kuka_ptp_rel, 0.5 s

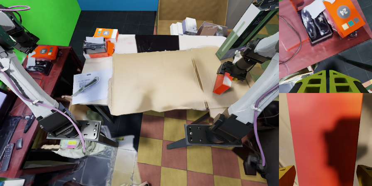R joints -30 127 66 -19 -2 -7, 343 -470 96, 17 -6 -98, -39 -92 -1, 69. L joints 36 126 89 -24 -9 -27, 409 608 213, 29 42 -86, 89 -44 9, 0. Camera -83 -3 744, 42 4 -91, 4 -100 -2

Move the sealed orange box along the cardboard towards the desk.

R: PTP_REL {A1 -0.13, A2 0.29, A3 0.22, A4 -0.03, A5 -0.18, A6 -0.09}
R: GRIP(51.4)
L: PTP_REL {A1 -6.73, A2 -1.04, A3 -1.12, A4 -0.38, A5 -1.65, A6 2.42}
